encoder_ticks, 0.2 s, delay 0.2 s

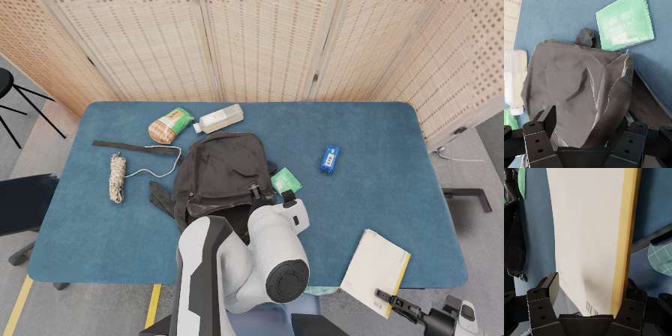R joints 35 -48 -126 -160 -9 137 -90, 199 -378 18, 42 74 -53, -24 -47 -85, 56. L joints 56 -36 -99 -153 -1 179 -31, 447 -4 147, 62 15 -77, -69 -37 -62, 60. Camera 264 -2 764, 40 3 -91, 5 -100 -1
2448,1506,617,233,1944,3610,1029,56,2688,1642,921,305,2042,4084,1699,60

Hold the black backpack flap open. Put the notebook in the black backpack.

2399,1512,667,231,1968,3554,1045,56,2517,1985,1322,309,2027,4043,2099,60
